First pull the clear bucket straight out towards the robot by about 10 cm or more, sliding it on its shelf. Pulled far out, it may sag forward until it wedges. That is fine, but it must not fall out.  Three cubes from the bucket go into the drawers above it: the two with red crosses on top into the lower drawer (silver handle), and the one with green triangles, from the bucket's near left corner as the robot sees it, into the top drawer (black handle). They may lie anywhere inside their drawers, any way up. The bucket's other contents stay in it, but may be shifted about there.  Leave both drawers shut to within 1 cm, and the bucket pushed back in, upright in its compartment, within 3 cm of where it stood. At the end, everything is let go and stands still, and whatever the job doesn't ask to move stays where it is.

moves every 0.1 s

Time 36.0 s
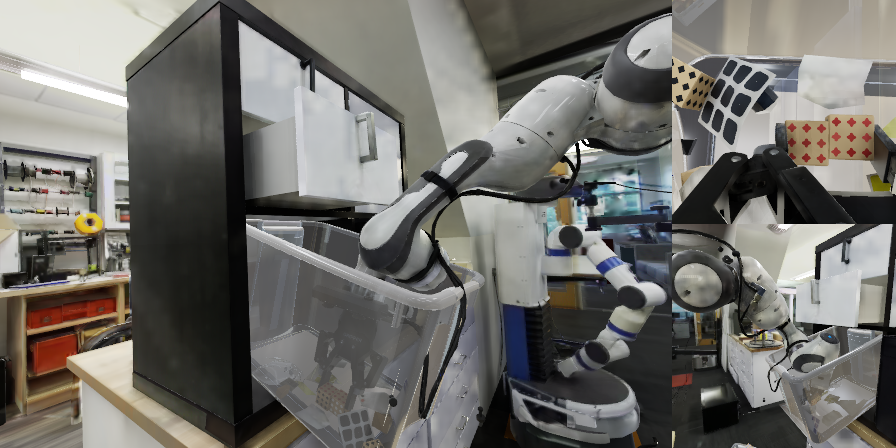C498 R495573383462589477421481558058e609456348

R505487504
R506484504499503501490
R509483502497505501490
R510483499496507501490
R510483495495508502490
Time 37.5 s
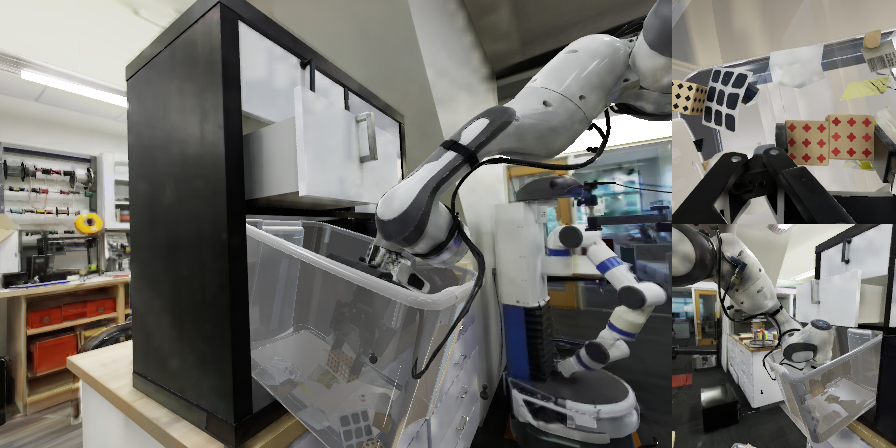C498 R500559387454588487439479576058e616446342

R515495491
R514494492
R512494493
R509494495
R506496497
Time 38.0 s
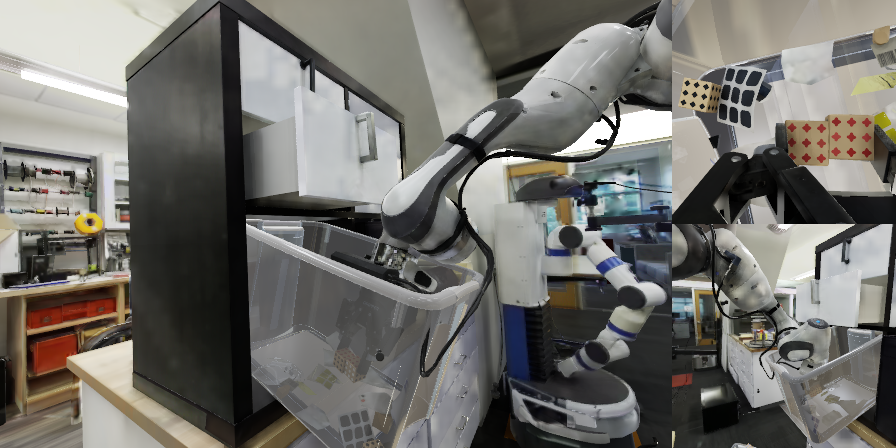C498 R503558385455588488440480577058e618443339

R503498499
hold
R499502500
R498502500
R497502500
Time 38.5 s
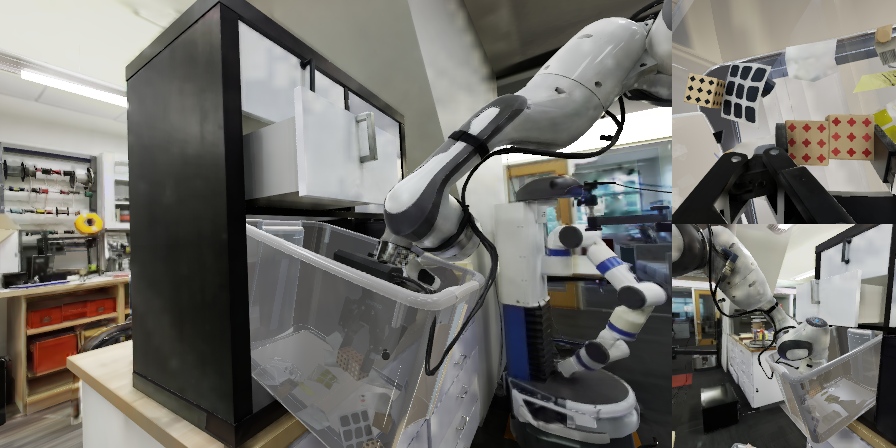C498 R504558385455588488439479577058e618442338

R497502500
R497501500
R497501500
R497501500
R497501500
R497501501
R497500501
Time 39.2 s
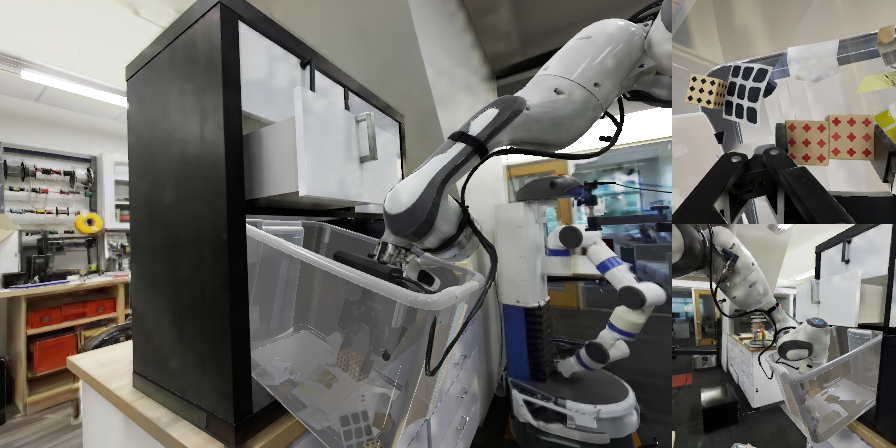C498 R504558385455588487439480577058e618442339

R497500501
R498500500
hold
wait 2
R508487499505499499490
R517474500511498497490
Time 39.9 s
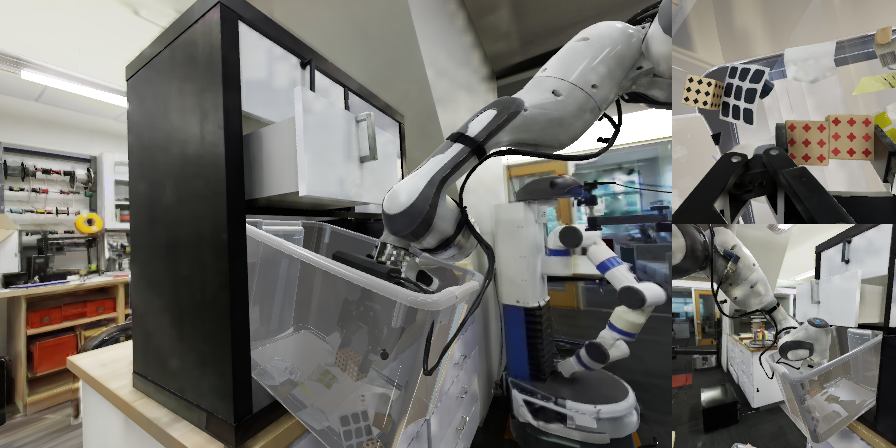C498 R503557385455588487438479576058e619442338

R523465499516492495490
R530459497519487493490
R533461494519483492490
R534465494518481492490
R533469495517479492490
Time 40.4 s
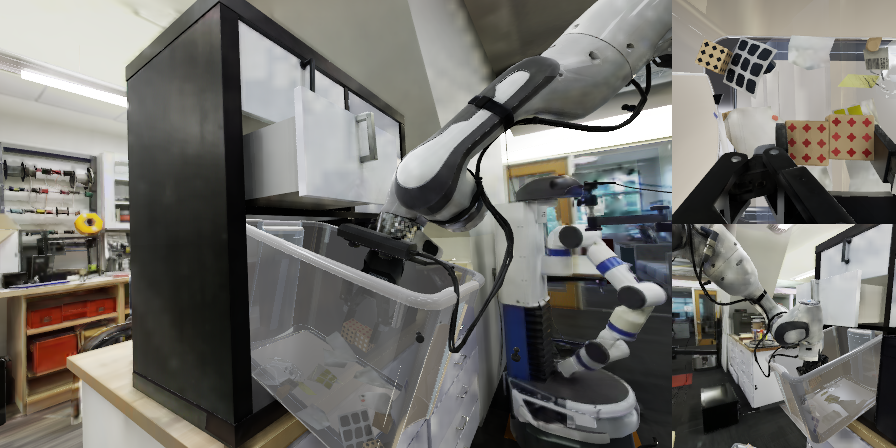C498 R508545385460591496426470560058e623436330

R531472495517478493490
R530472495516477493490
R529471494516477493490
R530468494516477493490
R531466494516477494490
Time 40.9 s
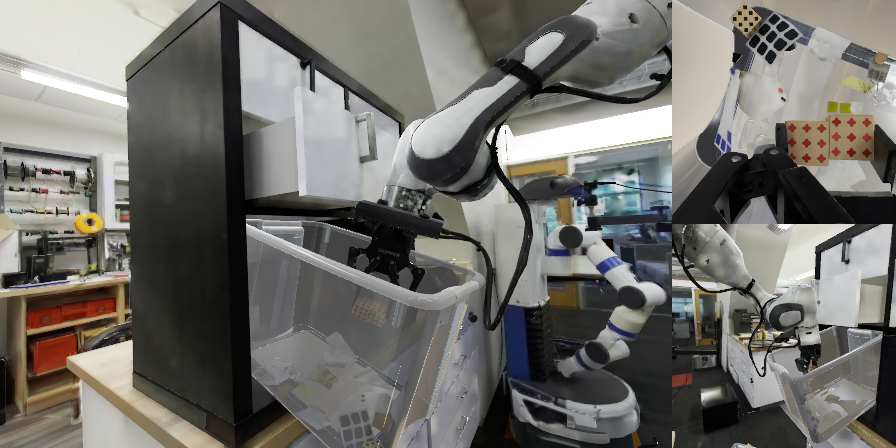C498 R514533383466594502410467527058e629431321

R533462493516476494490
R535459492516476494490
R537451492517477494490
R538444491517477494490
R538435491516479495490
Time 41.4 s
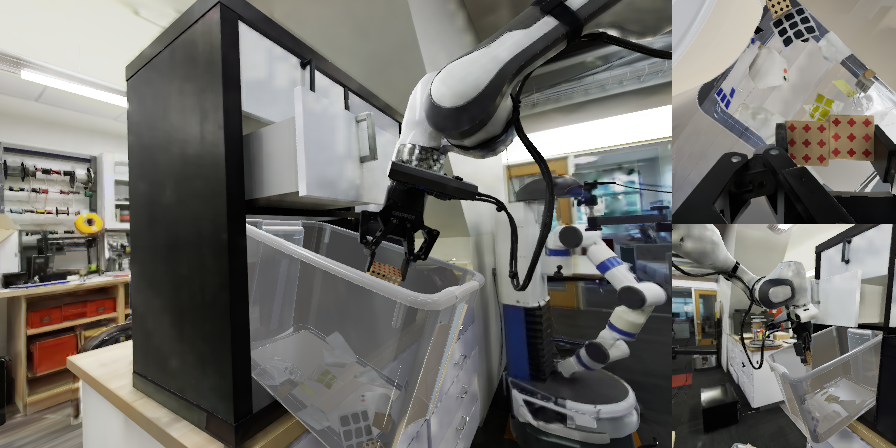C498 R520518380468595507405469496057e635427310

R536429490515481496490
R533425490514482498490
R528423490512483499490
R522422490511483499490
R518422490510484500490
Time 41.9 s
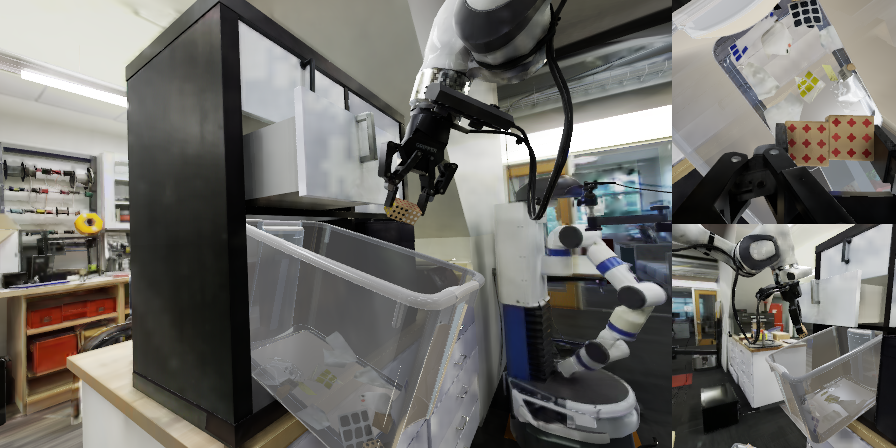C498 R530487377468594515409475466057e646425294

R514423491510483500490
R511423493511483500490
R508423495512482500490
R505423498512482500490
R500424504514482500490
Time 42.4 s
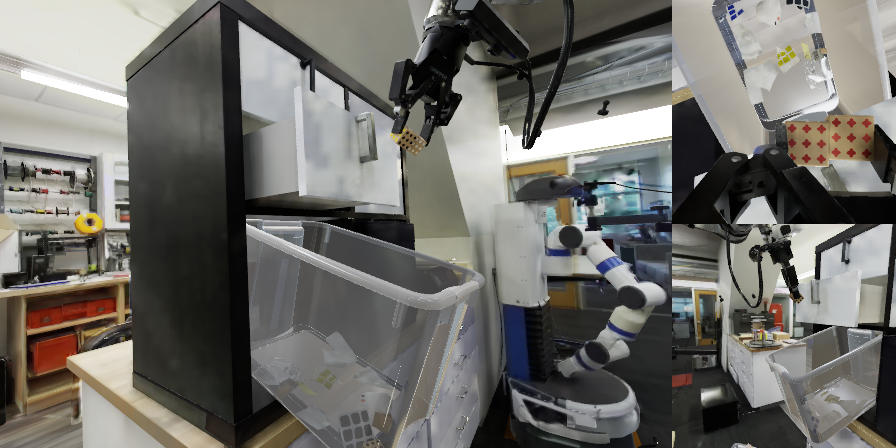C498 R533458373463591520420479443057e651425290

R495424509516483500490
R482430521518485502490
R470435530519486503490
R462454536517489503490
R456469540515491503490
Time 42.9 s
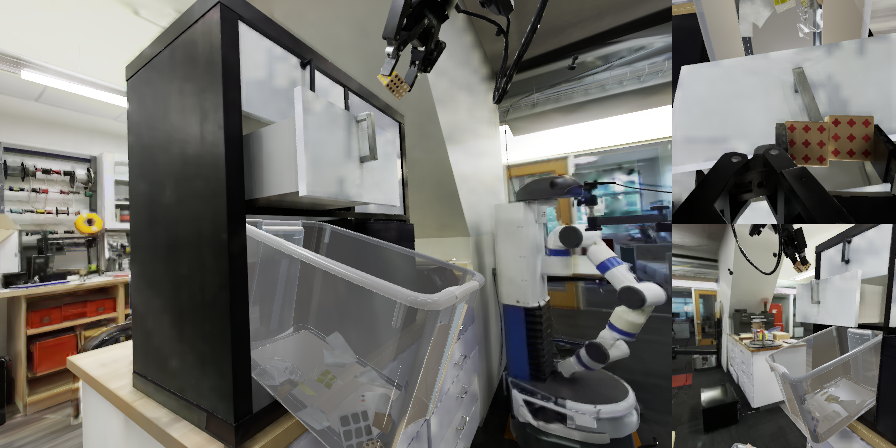C498 R528433378455584530433490427057e648425294

R452478542514492503490
R460486533511495503490
R460492532509496502490
R459497531508496501490
R455500533509495501490
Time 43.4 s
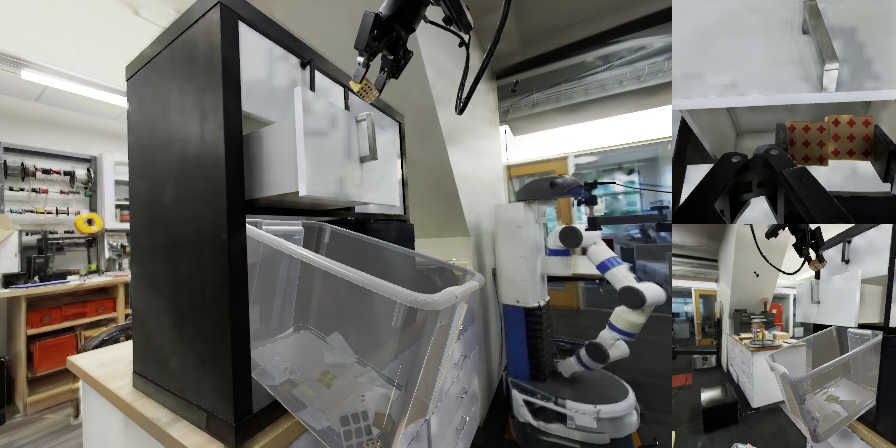C498 R516431388452581535438497422057e640426305

R461500528507496501490
R462508527505497500490
R463515527503498498490
R461521527501498497490
R467517522501498498490
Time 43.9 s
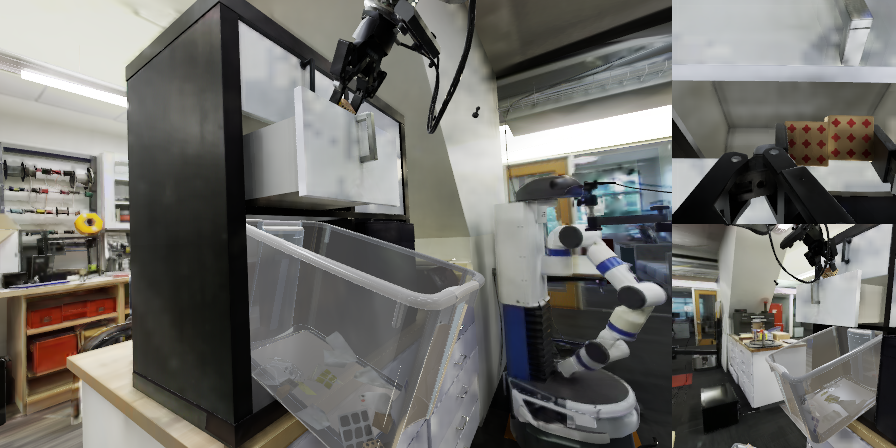C498 R506436396453581535441500419057e632428314

R470522521499499497490
R473525519498500496490
R473530518497500495490
R476523515498500496490
R478528514497501495490
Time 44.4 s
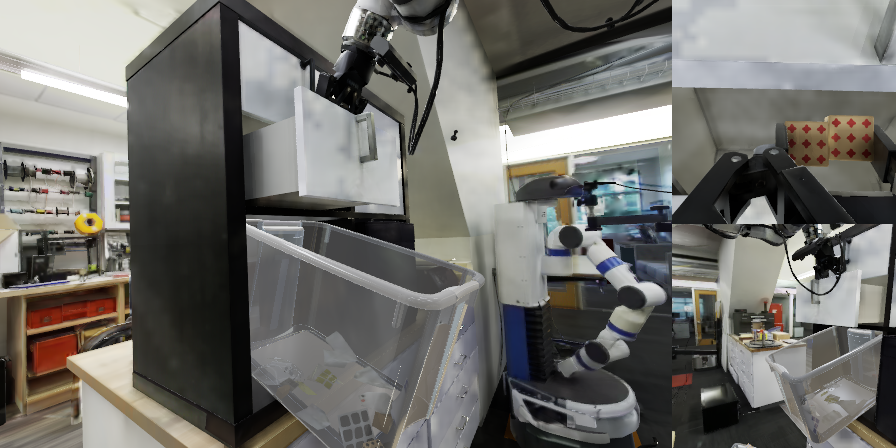C498 R497449402458586529443499418057e622435325

R480532512497501494490
R482535511496502494490
R486539508495502492490
R491541505495503491490
R495535502496503492490
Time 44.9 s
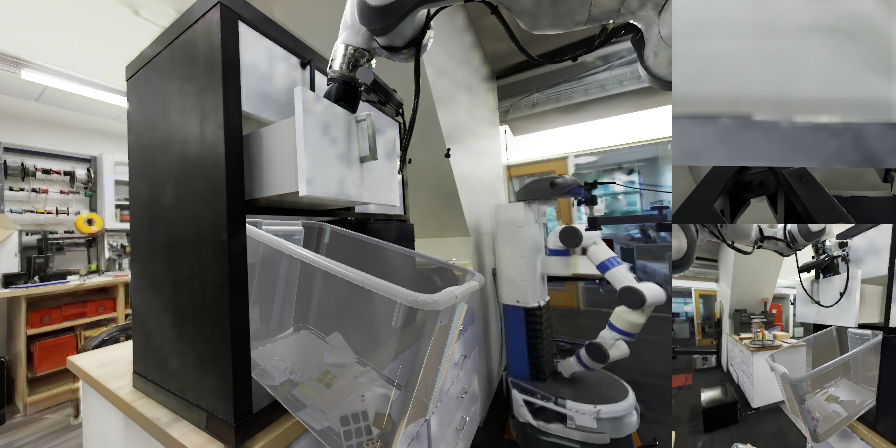C498 R494465403467592521443498418057e614441331

R498528501497503493490
R498515502499503495490
R498505503501503498490
R497498504502503499490
R497497504502503500490
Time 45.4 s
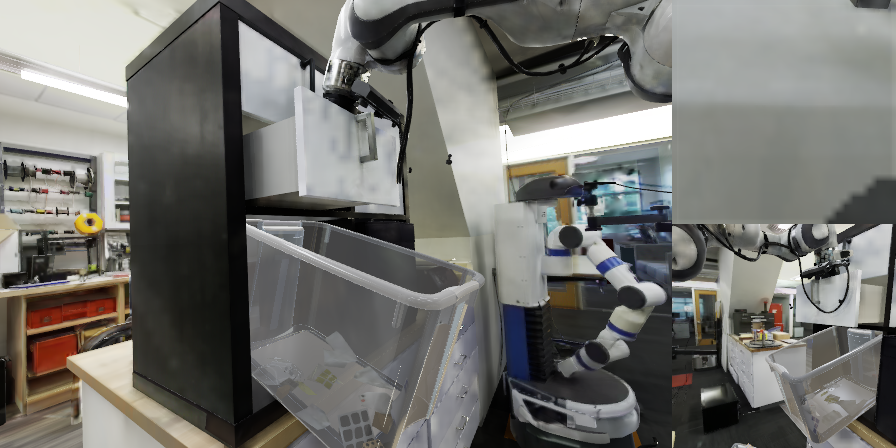C498 R494471403472594517443498418057e612443333

R497497504502503500519
R497498504503503500519
R497499503502503500519
R497500502502502500512
R498500502
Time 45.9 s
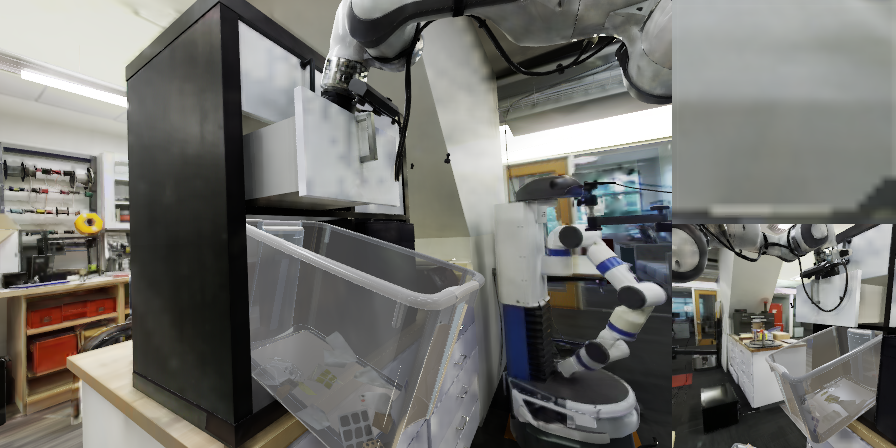C498 R493470403472594519441500419076e611443333

R500501502
R500500502
hold
hold
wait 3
R497489502502499503500
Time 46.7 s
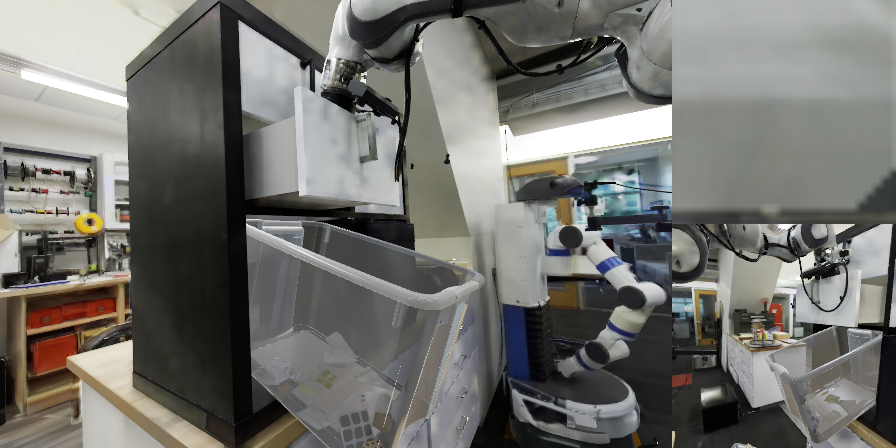C498 R493470404472594520441500419076e611443332

R495478505504499506500
R497461504506499509500
R501449502508499511500
R508447497508499510500
R515451493507499508500
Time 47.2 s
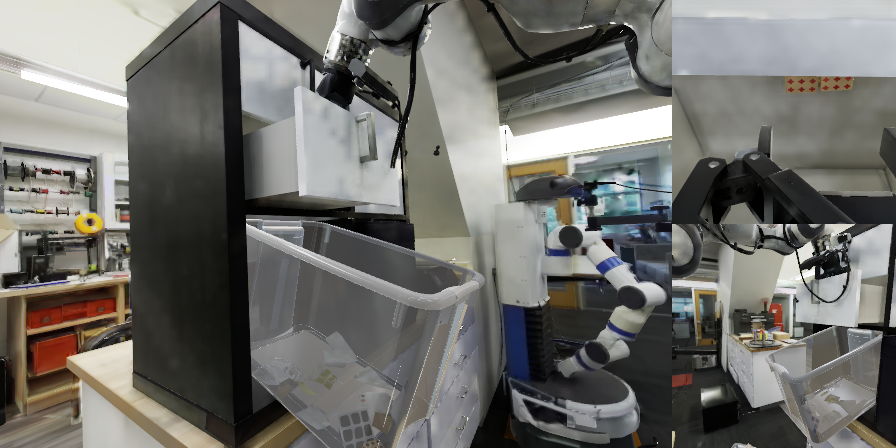C498 R490454405461587528441500419076e613441331

R516471492504499505500
R514488494502498502500
R510501495
R507507497
R506508497
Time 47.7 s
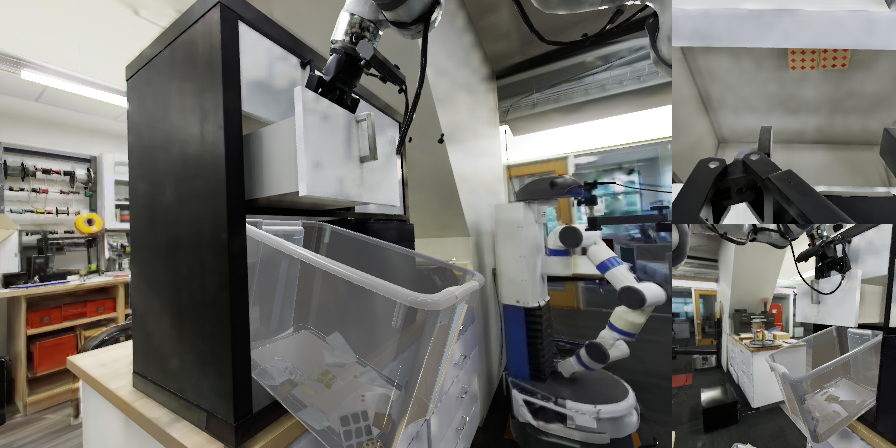C498 R493448405458585532441501420076e617438328

R506506497
R507504496
R506502496
R503502496
R500501497
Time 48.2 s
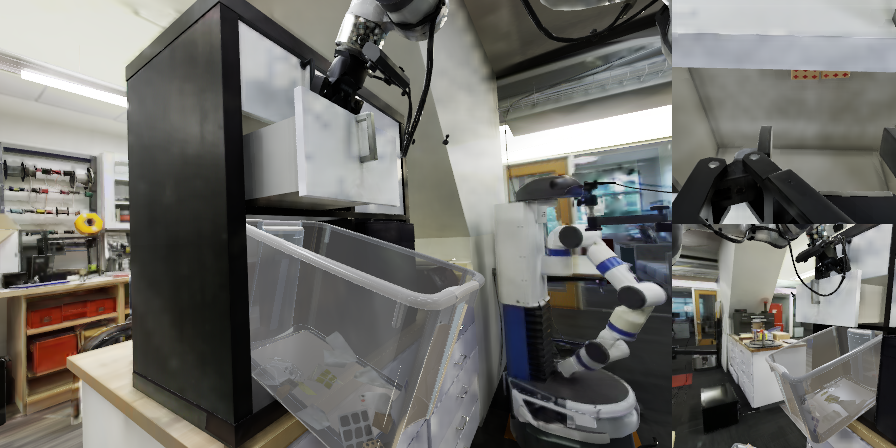C498 R495449404458585531442501419076e619436327

R498501498
R497501500
R498500501
R498500501
R498499501
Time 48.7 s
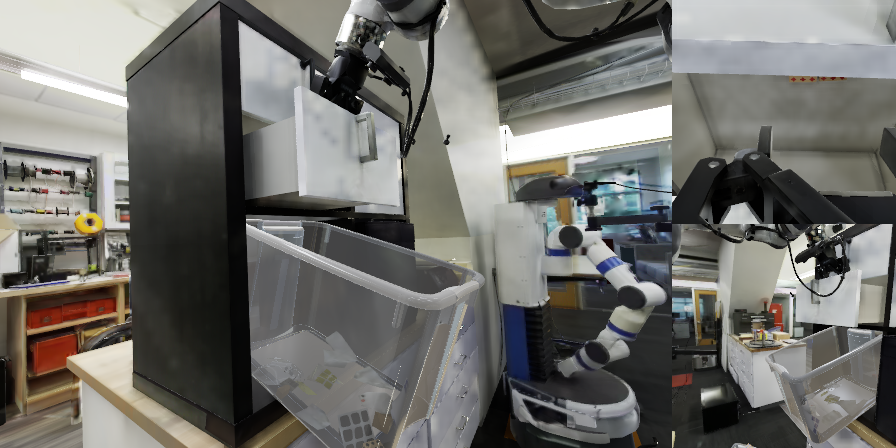C498 R495449403458586530442500418076e620436326

R498500501
R498500501
R498500501
R498500501
R498500501
R507488495502501502500
R516476488503501505500
R533464476505502507500
R549458465506502508500
R557472460505502505472
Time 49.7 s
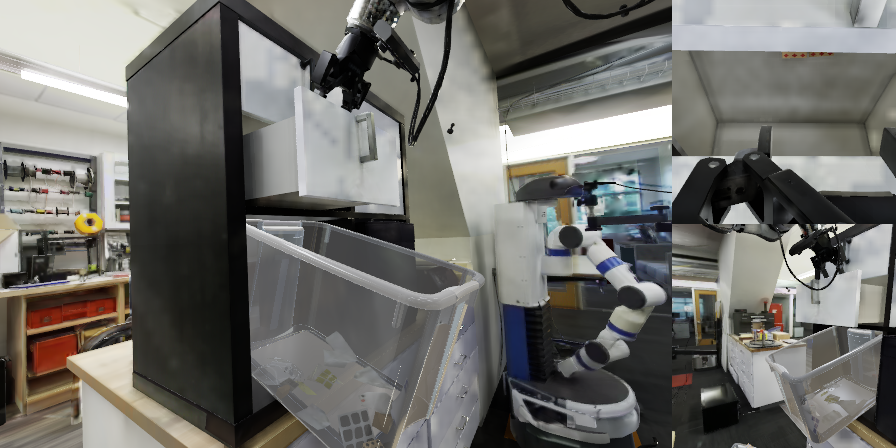C498 R497440400451580533442498418076e625432321

R561490459503502501472
R560507462501503499476
R547513475500503498486
R540525481500502499494
R535534484
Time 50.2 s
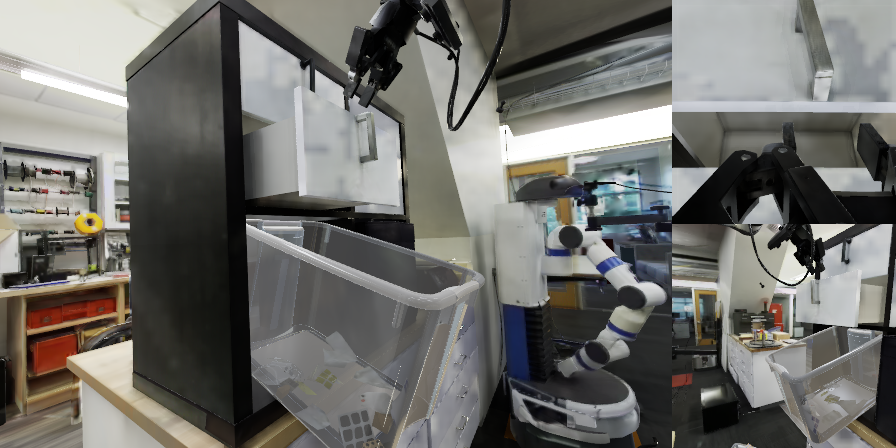C498 R512437387450579535441499419048e641425303

R534542483
R530533487
R523528490504501504500
R517523493508500509500
R510518497508500510500
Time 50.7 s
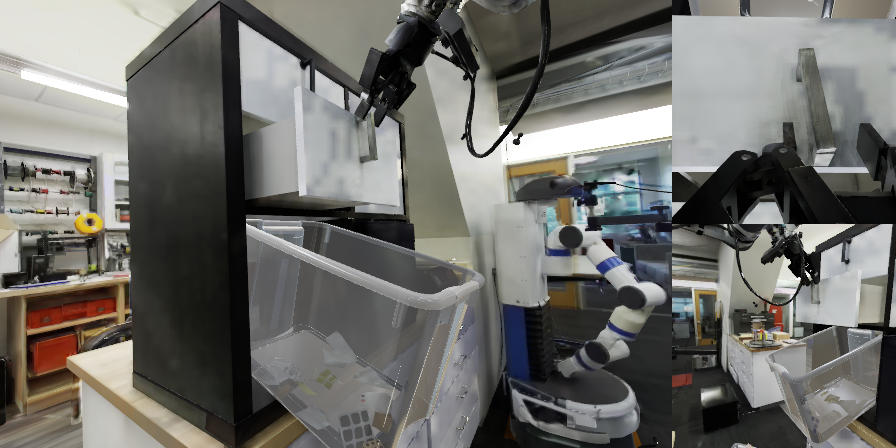C498 R516447384447576538441499419048e647425295

R507514500507500509500
R503507502504500506500
R499503504502500503500
R496500505
R494499506
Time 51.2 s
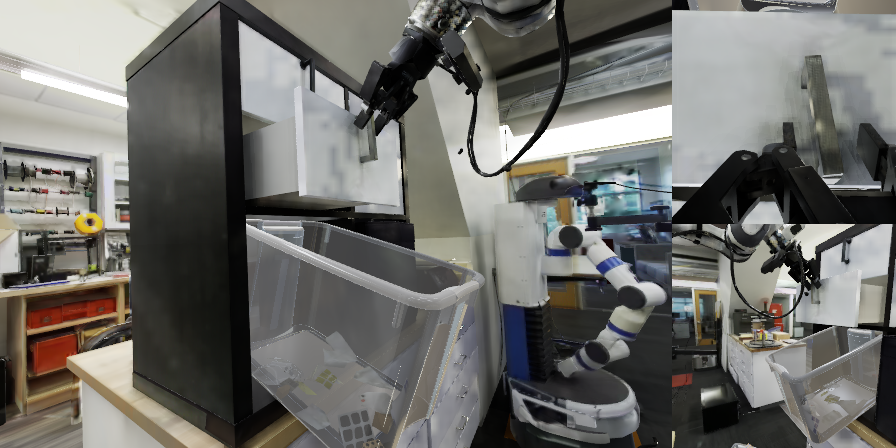C498 R515451386442570542441500419048e649425292

R489499509
R485498512
R475497519
R466497526
R470497523
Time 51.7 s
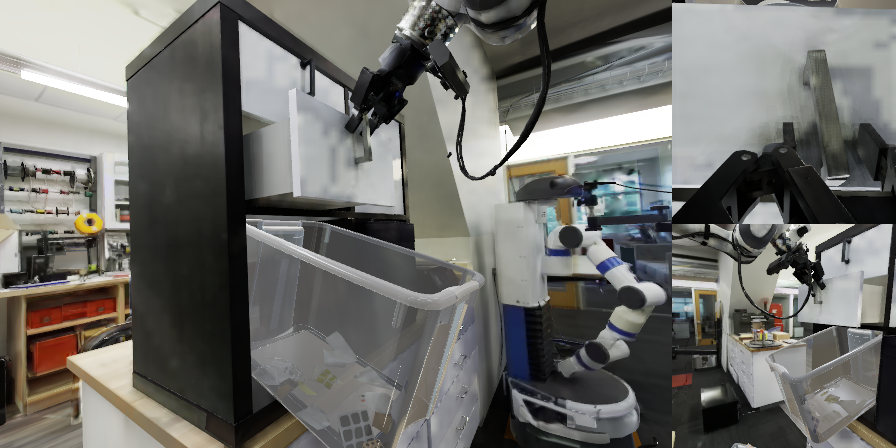C498 R510451389442570542442501419048e645425297

R464497527
R460497530
R466496526
R463496528
R463496528
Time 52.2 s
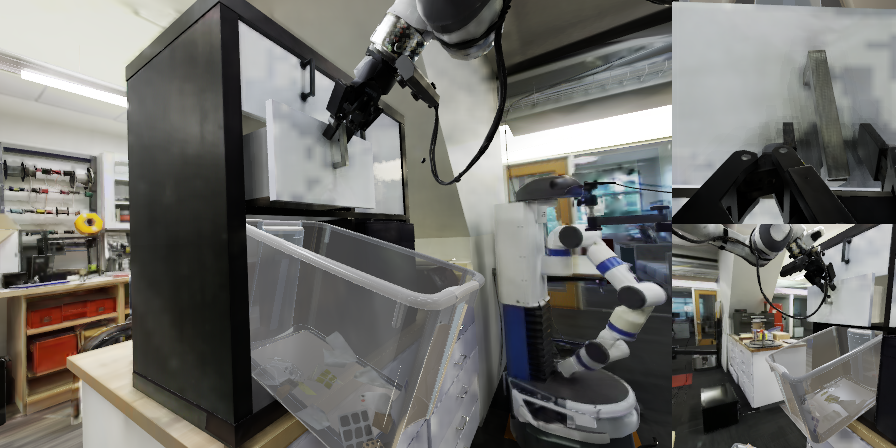C498 R501452396441569542442501418048e638426307

R467496526
R469496524
R473497521
R477497519
R481497516
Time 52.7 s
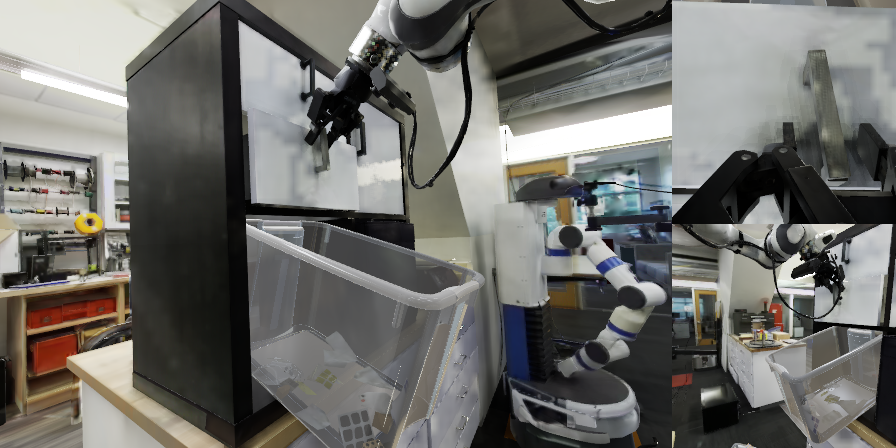C498 R491451404441569542443500418048e630430317

R484497514
R488497510
R489497509
R490497509
R489497509
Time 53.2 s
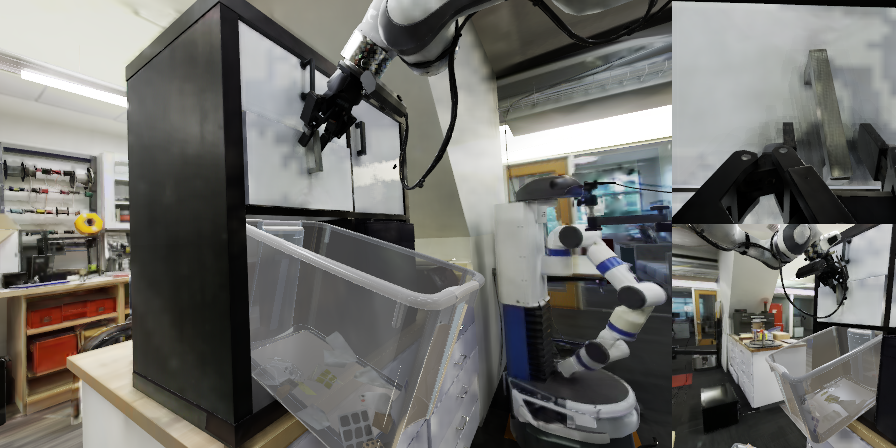C498 R487451406441569541443499418048e626432321

R489498509
R490498508
R492498506
R495498505
R496498504
